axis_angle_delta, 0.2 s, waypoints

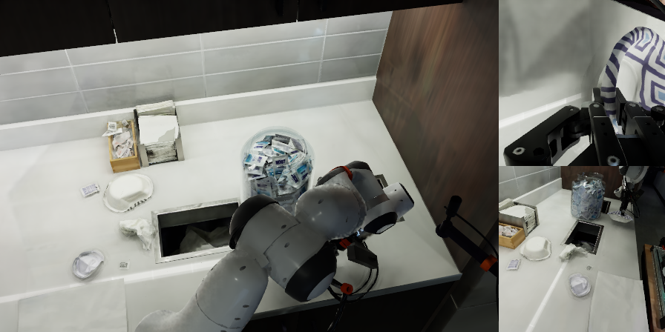R 333 -333 47, -10 75 -66, -13 65 75, 15. Camera -359 -95 1322, 63 -8 -77, -13 -99 0

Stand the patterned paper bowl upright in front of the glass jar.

position: 0.2 0.0 -1.8; rotation: 0.10 0.34 0.93 2.1; gripper: 1.5
